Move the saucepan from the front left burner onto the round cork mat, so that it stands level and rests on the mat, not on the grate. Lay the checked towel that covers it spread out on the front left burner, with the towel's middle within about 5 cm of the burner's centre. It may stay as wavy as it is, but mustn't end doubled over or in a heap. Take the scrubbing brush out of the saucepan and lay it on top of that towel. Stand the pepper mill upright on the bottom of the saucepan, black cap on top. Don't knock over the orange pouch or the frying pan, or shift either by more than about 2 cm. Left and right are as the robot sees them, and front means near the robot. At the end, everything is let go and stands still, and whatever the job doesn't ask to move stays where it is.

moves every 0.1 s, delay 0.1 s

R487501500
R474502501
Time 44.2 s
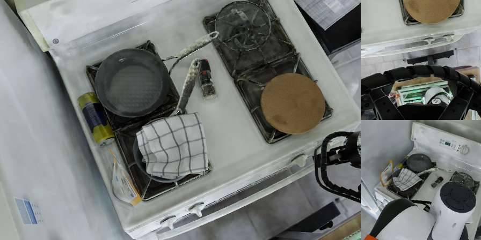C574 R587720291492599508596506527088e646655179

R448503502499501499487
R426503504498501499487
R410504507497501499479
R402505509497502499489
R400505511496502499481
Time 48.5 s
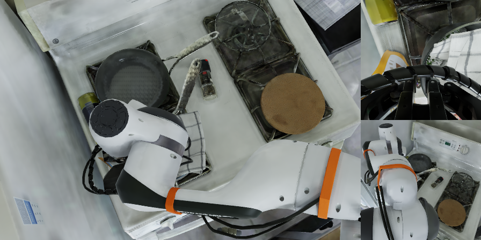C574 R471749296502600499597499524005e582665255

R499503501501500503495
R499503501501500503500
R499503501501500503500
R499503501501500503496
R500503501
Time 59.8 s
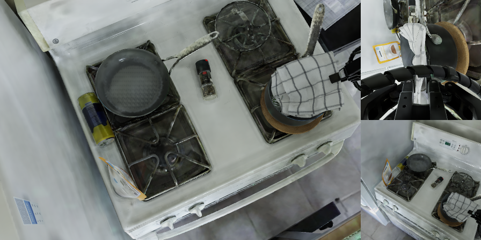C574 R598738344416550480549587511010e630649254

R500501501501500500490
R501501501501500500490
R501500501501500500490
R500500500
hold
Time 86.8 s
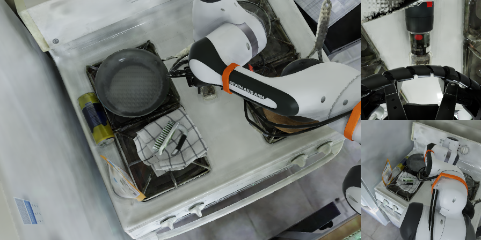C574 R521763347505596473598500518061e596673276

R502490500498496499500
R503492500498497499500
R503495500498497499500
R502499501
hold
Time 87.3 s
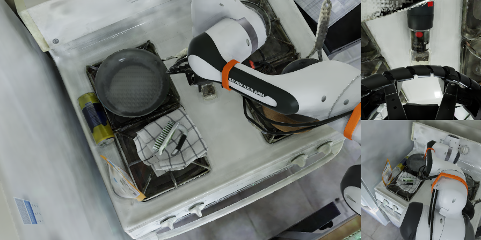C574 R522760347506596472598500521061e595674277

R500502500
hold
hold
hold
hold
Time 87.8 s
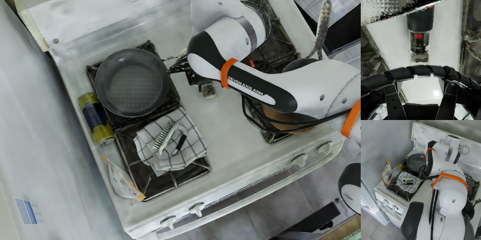C574 R521760347507596471598500522061e595676278

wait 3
R501507500
R501515500
R501523499
R501530500501501500500
R499532501
R499531503
R499523503502502501500
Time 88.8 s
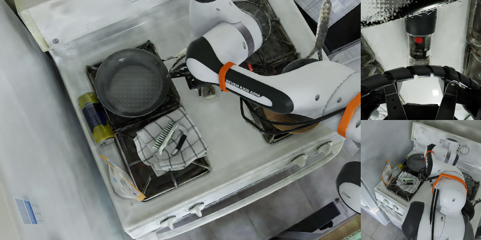C574 R522767346508595470597499523061e595677278

R500515504502502501500
R500508504503502501460
R499505504503501502460
R499504504503501501460
R500504503502501501460
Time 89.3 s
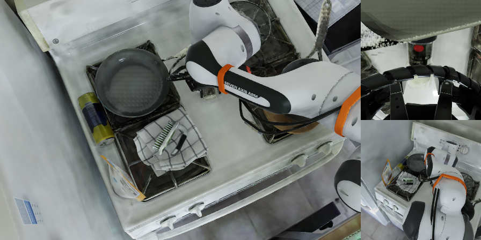C574 R522770346507595470597499522047e594678279

R501504502502501501460
R501504501502501501460
R502504500501501500460
R502504499
R502504499
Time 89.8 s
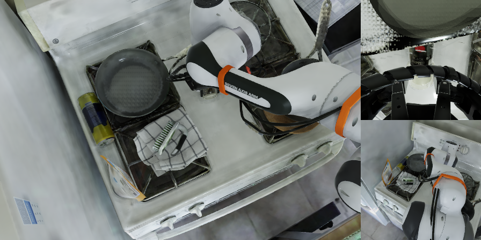C574 R521771347506596472598500522044e595677278

R502504499
R502504499
R502504499
R502504499
R502504499
R502504499
R502504499
R502504499
R502504499
R502504499
R504497494
R507490488
R511490475
R514490464
R516491455
R518492450
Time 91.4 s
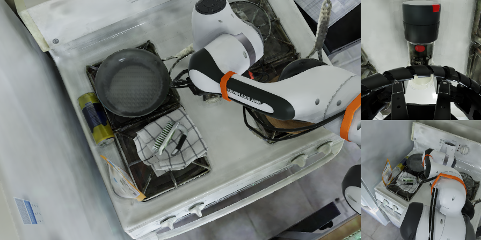C574 R524771341508596473597499523044e597672275

R516496456
R513501464
R507500475
R503500483499502502490
R500500488498502502490
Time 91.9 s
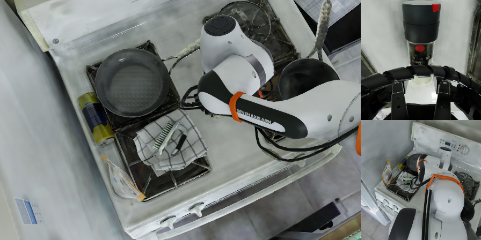C574 R529771332508596474597498523044e601663268

R498500491498502502490
R497500492498502502490
R496500492498502502490
R496500493
R496500494
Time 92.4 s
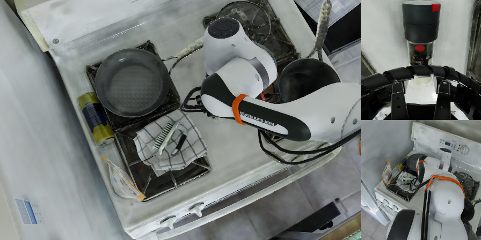C574 R529771330507596474598499522044e602662267

R496500494
R496500495
R497500497
R497500498
R497500498
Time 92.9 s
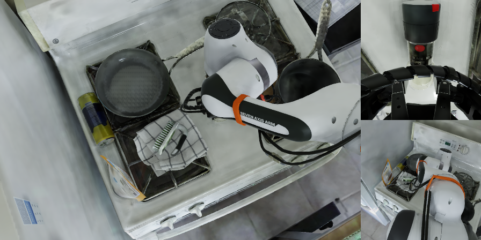C574 R529771329506596473598500521044e602662267

R497500498
R498500499
R498500499
hold
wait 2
R501500503500500500514
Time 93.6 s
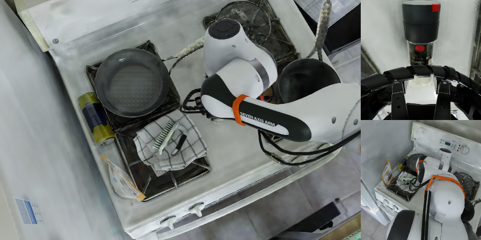C574 R528771329506596472598500521044e602662267

R503500506500500500509
R503500506500500500518
R502499506500500500512
R500498507500499500508
R499497506
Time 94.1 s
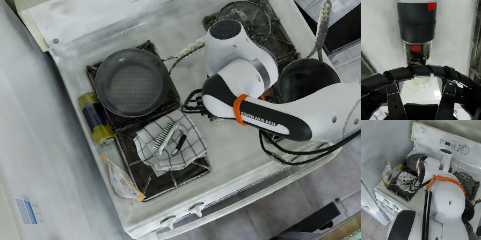C574 R529771329506596472598500520060e602662267

R499497506
R499497506
R499497506
R499497506
R499498505
R500500504
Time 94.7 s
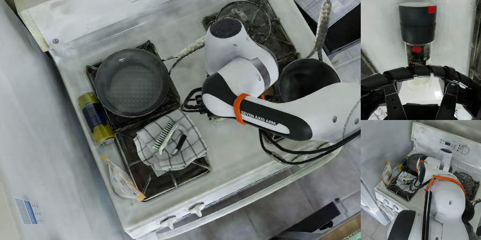C574 R529771330505596472598500521062e602662267

R501501502
R500502509
R499501516
R497502526
R494503532
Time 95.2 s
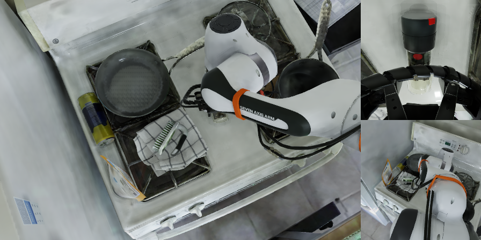C574 R528771334505596472598501521062e601665270

R492504536
R490505537
R490505535
R489504533
R492503523
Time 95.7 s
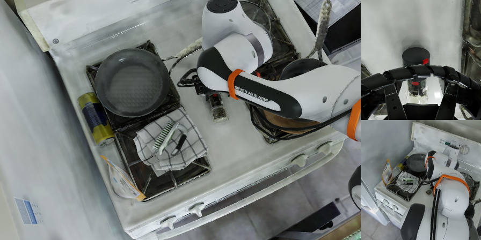C574 R526772346505596471598501521062e598673277

R494501514
R496500506501499498460
R498499503501499498460
R499498501501499498460
R500498500501499499460
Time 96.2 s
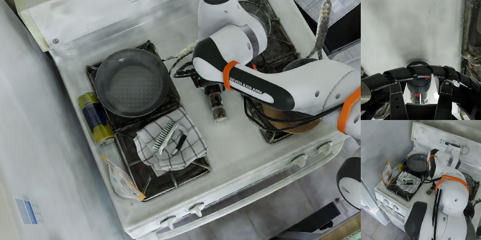C574 R525773349505596471598501522041e596678280

R501499500501499499460
R501500500501500499460
R502500500500500500460
hold
hold
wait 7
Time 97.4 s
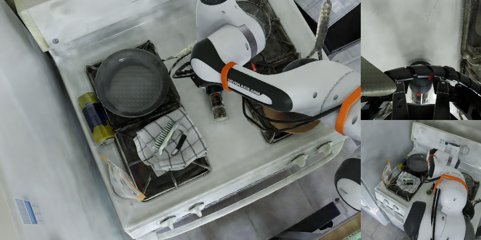C574 R525772350506596472598500522040e596676278

hold
R499500498
R499500498
R500486496502501500490
R500473495504502499490
R502454492508504498490
R503438490511505497490
R509427488516508496490
R515422487520510494490
R527421489527513492490
